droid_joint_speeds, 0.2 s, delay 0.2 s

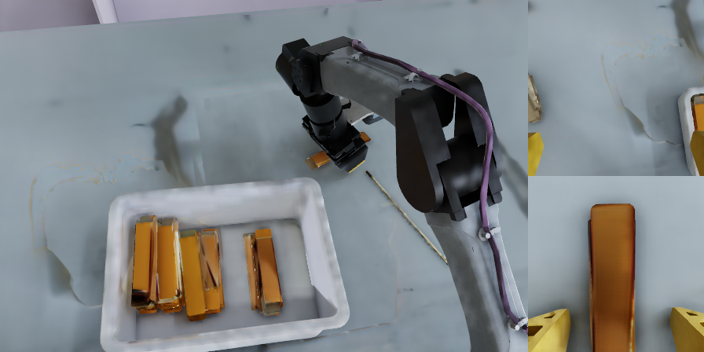R joints 26 141 118 -66 21 84, 458 -156 14, 17 -32 -93, -86 -51 2, 61. L joints 12 77 97 -84 7 12, 271 350 305, 47 -1 -88, -1 -100 0, 93. Camera -115 -2 703, 60 -2 -80, -2 -100 1

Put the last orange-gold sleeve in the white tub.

[0.00, 0.00, 0.00, 0.00, 0.00, -0.01, 0.34, 0.00, 0.00, 0.00, 0.00, 0.00, 0.00, 0.00]
